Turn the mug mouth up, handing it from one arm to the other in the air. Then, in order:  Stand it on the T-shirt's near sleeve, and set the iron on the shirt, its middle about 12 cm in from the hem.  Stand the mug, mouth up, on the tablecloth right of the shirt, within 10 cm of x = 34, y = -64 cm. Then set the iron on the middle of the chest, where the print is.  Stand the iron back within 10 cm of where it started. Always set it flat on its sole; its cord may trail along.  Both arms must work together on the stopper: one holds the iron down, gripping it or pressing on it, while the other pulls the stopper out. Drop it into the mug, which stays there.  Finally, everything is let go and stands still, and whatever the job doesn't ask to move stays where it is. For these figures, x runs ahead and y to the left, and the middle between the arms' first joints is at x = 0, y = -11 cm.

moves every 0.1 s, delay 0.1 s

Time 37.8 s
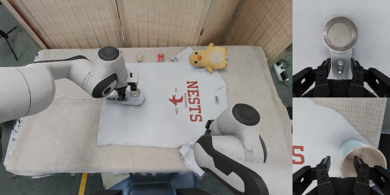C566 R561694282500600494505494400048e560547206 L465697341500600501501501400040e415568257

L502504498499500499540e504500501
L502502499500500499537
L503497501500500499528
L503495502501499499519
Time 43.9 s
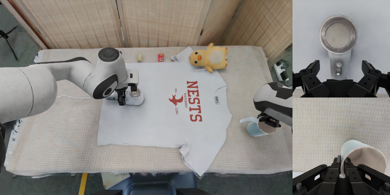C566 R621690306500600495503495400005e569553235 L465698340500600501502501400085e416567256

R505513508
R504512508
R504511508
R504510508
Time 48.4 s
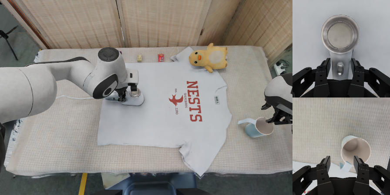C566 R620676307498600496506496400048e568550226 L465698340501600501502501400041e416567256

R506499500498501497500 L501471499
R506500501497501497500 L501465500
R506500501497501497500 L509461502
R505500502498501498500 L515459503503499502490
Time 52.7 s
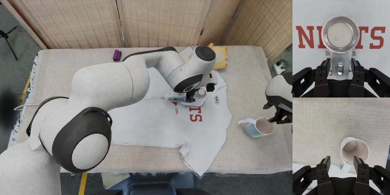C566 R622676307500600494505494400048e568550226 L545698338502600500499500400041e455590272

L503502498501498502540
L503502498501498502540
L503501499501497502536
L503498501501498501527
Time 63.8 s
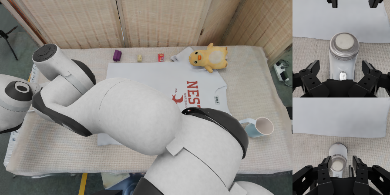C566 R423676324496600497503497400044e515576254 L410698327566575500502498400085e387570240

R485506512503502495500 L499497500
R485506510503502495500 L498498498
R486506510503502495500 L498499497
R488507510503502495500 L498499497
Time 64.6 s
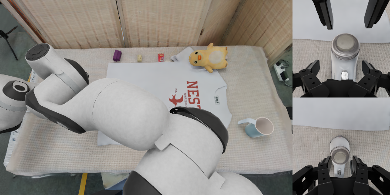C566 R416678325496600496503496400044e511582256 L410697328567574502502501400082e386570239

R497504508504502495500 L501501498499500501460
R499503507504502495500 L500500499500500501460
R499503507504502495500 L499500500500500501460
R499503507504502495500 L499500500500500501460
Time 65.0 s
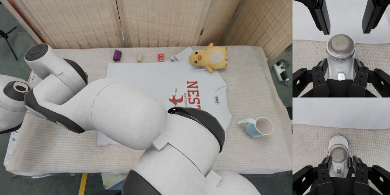C566 R416678326496600497503497400044e510583256 L410697327567574501502500400053e386570239

R498503506503502496500 L499500500500500501460
R498502504502501497500 L499500500500500501460
R499502503
R500500502
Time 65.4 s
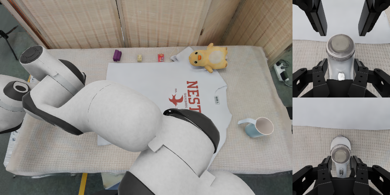C566 R415679327500600500502500400044e508585256 L410697327567574501502500400053e386570239

hold
R502499500
hold
hold
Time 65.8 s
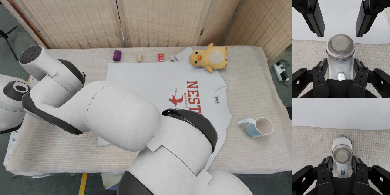C566 R415679327500600500501500400044e507586256 L410697327567574501502500400053e387570239

R501499498
R501499498
R501499498
R501499498
R501499498
R501499498
R501499498
R501499498
R501499498
R501499498
R501499498
R499506499
R498511500
R497513501
R497515502
R496516503
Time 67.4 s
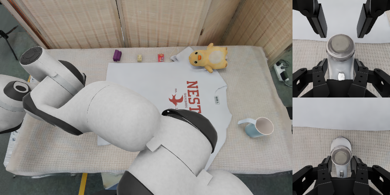C566 R416680326501600499502499400044e507586256 L410697327566575501501500400053e387570239

R495517504
R494517505
R493516506
R493515507
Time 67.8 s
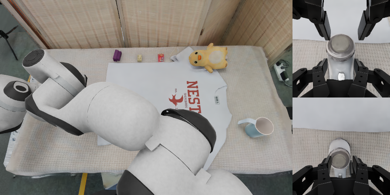C566 R416683326502600498502498400044e507586256 L410697327566575501501500400053e387570239

R492514507502500503500
R492512508502500503500
R493510508502501502500
R493508508502501502500
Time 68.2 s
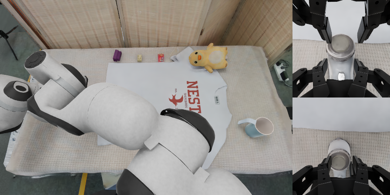C566 R416685325502600498502498400044e507587257 L410697327566575501502500400053e387570239

R493507508502501502500
R493507508502501502500
R493507508502501502500
R494506507
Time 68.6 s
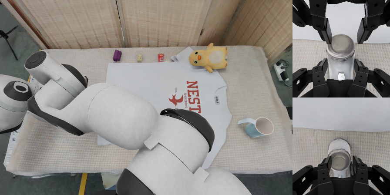C566 R416685326501600498502498400044e507588257 L410697327566575501502500400053e387570239

R495505506
R496503505
R497501504
R498500503
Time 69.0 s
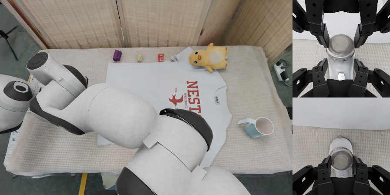C566 R415687327500600499501499400044e506589257 L410697327566575501502500400053e387570239

hold
hold
hold
hold
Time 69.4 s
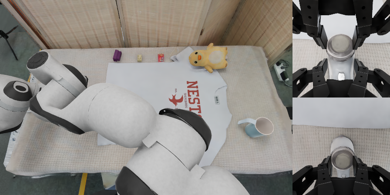C566 R414687328500600499501499400044e506589258 L410697327566575501502500400053e387570239

R501500498
R501500498
R502500499
R502500499
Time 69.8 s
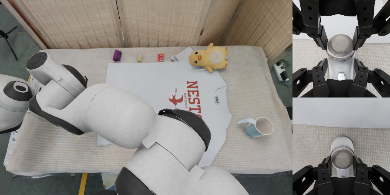C566 R414687328500600500501500400044e506589257 L410697327566575501502500400053e387570239

R502500499
R502500499
R501499499
R501499499500499500460
R501499499500499500460
R502500499500500500460
R503503499499500500469
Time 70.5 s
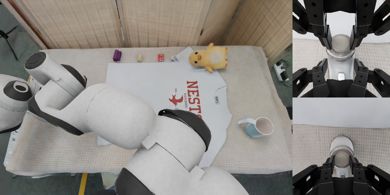C566 R414686327500600500501500400028e506589257 L410697327566575501502500400053e387570239

R503503499499500500472
R503503499499500500472
R503503499499500500472
R503503499
R503503499
R503503499
R503503499
R503499499 L501503499
R503495499 L501506499
R503491499 L501509499
R503487499 L501512499
R503482499 L501512499
R503478499 L501512499
R503474499 L501512499
R502470499 L500512499
R502466499 L500512499
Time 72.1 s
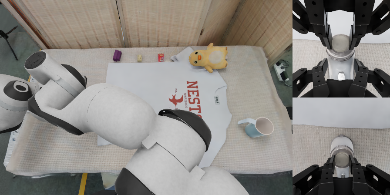C566 R414686327500600500501500400028e506589257 L410697327566575501502500400053e387570240

R501463499 L499512499
R500463499 L498512499
R500463499 L498509500
R499466499 L497506500
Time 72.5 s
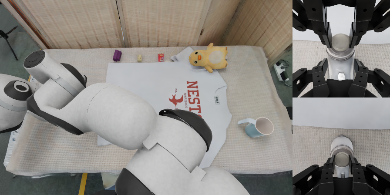C566 R415683328501600500501500400028e506588257 L411697327567574501501500400053e387570240

R498474499 L497503500
R497482497 L497500500
R496486496 L497500500
R495487496 L497500500
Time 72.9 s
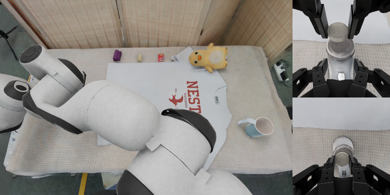C566 R415679328501600500500500400028e507586256 L411697327567574501501500400053e387570240

R495489496 L497500500
R496493497 L497500500
R498497499 L497500500
L497500500
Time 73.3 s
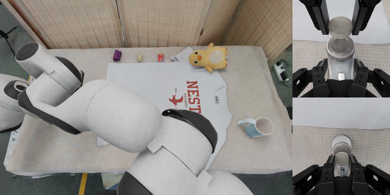C566 R414676327500600500501500400028e507585256 L411697327567574501501500400053e387570240

R500503501 L497500500
R500503501 L497500500
R500503501 L497500500
R500503501 L497500500
R500503501 L498500500
R500503501 L498500500
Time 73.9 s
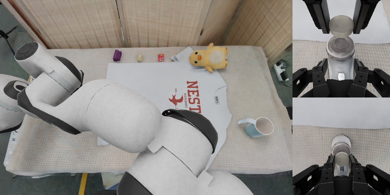C566 R414675327500600499501499400028e507585256 L410697327567574501501500400053e387570240

R500502501
R500502501
hold
hold
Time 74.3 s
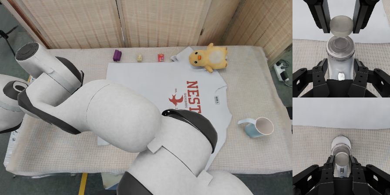C566 R414676327500600499501499400028e507585256 L410697327567574501502500400053e387570239

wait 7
R503499504e502499500
R516499513501499500490e507496502
R536498526e515490504
R561496541502498499490e525483506
R589495551502498498490e536475506
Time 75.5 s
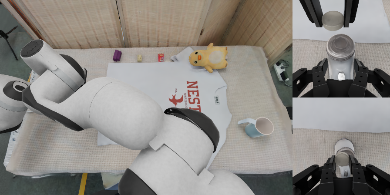C566 R421677334501600500502500400028e511584258 L410697327567575501502500400053e387570239

R617492555502497497490e546466504
R641490552501497497490e555459499
R607491530501498498490e543464494
R620490521500498498490e546461488
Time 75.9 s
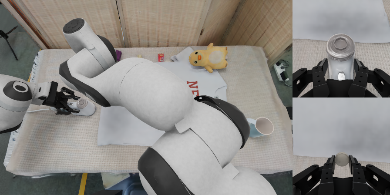C566 R451676354504600501504501400028e520580262 L410697327566575501502500400053e387570239

R636491512500497497490e550458481
R604493501500497498490e538465481
R630493496500498498490e546462476
R651493485499499499490e550459469
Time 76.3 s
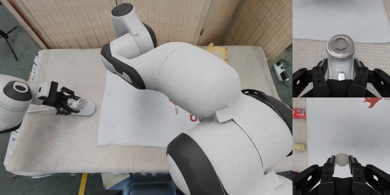C566 R492674366507600501506501400028e535572261 L410697327566575501502500400053e387570239

R616494480e539466471
R636494467e543464464
R646494451499499501490e544463455
R607496453e532470461
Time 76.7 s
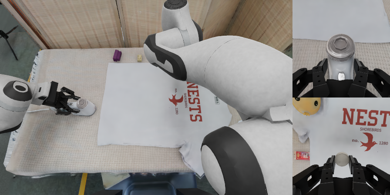C566 R530673367509600500506499400028e546565257 L410697327566575501502500400053e387570239

R619497438e533469453
R620498422499499502490e531469447
R585499434e522475455
R590500420500500503490e522475449
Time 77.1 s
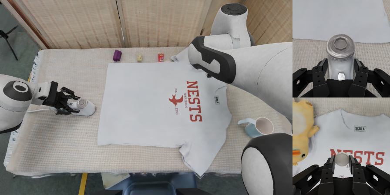C566 R571673355509600497506497400028e557559249 L410697327566575501502500400053e387570239

R586502409501500504490e518476444
R586505395502500504490e515477438
R558504416502500504490e508481449
R547504414502500504490e503483448
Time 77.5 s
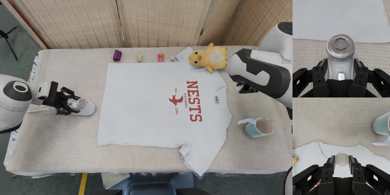C566 R606674330505600496504496400028e565553237 L410697327566575501502500400053e387570239

R533504418503499504490e498485450
R528506418503499503490e496487451
R523507422503499503490e494489453
R513506434504499502490e493491459
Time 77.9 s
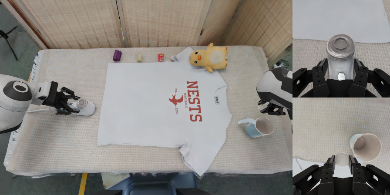C566 R621676309502600496504496400028e568550226 L410697327566575501502500400053e387570239

R501504454504499502490e492493468
R492502474503499501490e492495477
R488501487
R487501494
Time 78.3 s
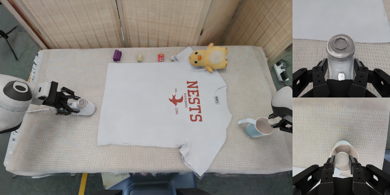C566 R625677299500600498504498400028e567549220 L410697327566575501502500400053e387570239

R488501495
R489502495
R491501494
R494500495
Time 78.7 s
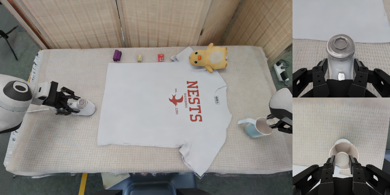C566 R623677298500600499505499400028e567548219 L410697327566575501502500400053e387570239

R497499496
R500499498
hold
hold
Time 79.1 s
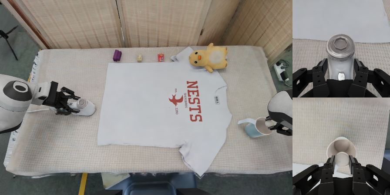C566 R622677297500600500505500400028e566548217 L410697327566575501502500400053e387570239

R501501502
R501501502
R501501502
R501501501
R502501501
R502501501
R502501501
R502512501
R502523501
R501525501
R500524500
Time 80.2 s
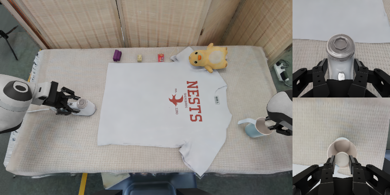C566 R622679297500600500505500400028e566548218 L410697327566575501502500400053e387570239

R500517500
R499509500
R499504501500499501519 L500500500500500500532
R499501501501499501519 L500500500500500500532
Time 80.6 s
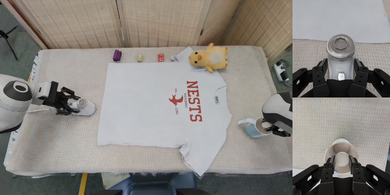C566 R622684297500600499504499400028e568549222 L410697327566575501502500400053e387570239

R499500501501499500519 L500500500500500500532
R499500501501499500513 L499499501500500500524
L497498504501500501515
L496497504501499501506
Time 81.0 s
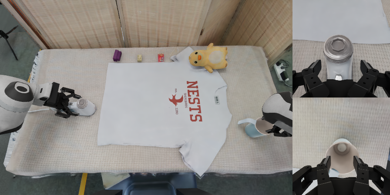C566 R622684297500600500505500400047e568549223 L411697326566575501501500400085e387570239

L497497504
L498497503
L498497502
L498497502
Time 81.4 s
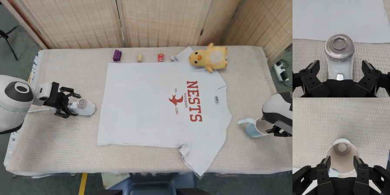C566 R622684297500600500505500400047e568549223 L410697327566575501502500400085e387570239

L499497501
L499498500
hold
R500485500 L493480499
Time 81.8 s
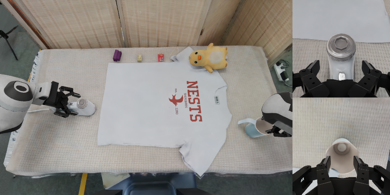C566 R622684297500600500505500400047e568549222 L410697327566575502502501400085e387569239

R500470500 L485461499
R500455500 L479443499
R499444498 L474433497
R499454497 L481448496
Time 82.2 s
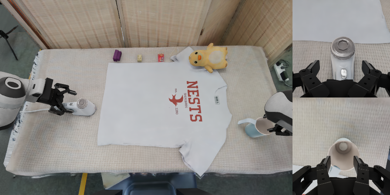C566 R622677299499600502505502400047e566548218 L405686328566575502501502400085e390566236

R500468495 L490468494
R500484493496500500500 L499487494
R501493492495500500500 L504497495497499498500
R502497492495500499500 L505501495497499497500
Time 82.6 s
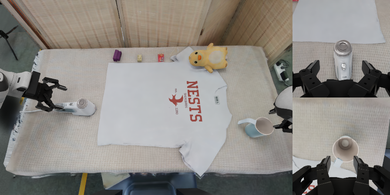C566 R621670299499600504505504400047e564547212 L401678328564577502501502400085e394562233

R502497493495500499500 L504501495497499497500
R503497495496501499500 L503501497498499498500
R503496498497502499500 L502502498
R503496500
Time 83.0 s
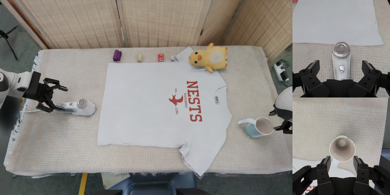C566 R621670297499600500506500400047e564547212 L402678327565576501501500400085e394562233

R502498500
hold
hold
hold
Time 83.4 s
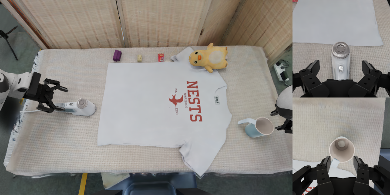C566 R622669297500600499505499400047e564547212 L403678327566575501502500400085e394562233

hold
hold
hold
hold
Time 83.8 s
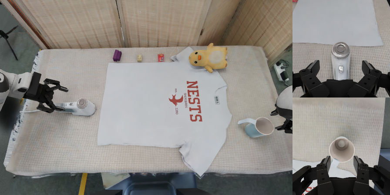C566 R622669297500600499504499400047e564547212 L403678327566575501502500400085e394562233

hold
hold
hold
hold
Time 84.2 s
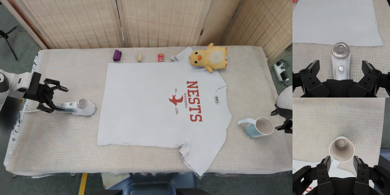C566 R622669297500600499504499400047e564547212 L403678327566575501502500400085e394562233

hold
hold
hold
hold
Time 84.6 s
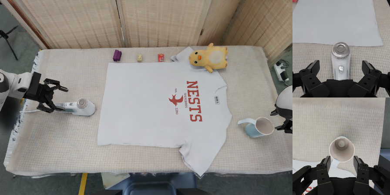C566 R622669297500600499505499400047e564547212 L403678327566575501502500400085e394562233

done
